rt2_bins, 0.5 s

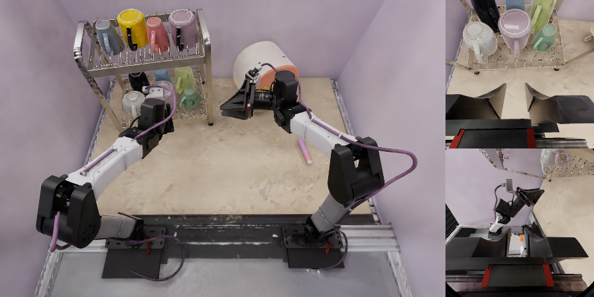R 350 -1 286, 16 98 -10, 17 -12 -98, 33. L 388 234 160, 83 12 -54, 13 -99 -2, 44. Camera -114 10 858, 49 -1 -87, 0 -100 1

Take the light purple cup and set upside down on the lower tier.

0 128 128 128 128 128 128 157 125 128 130 128 127 127 128
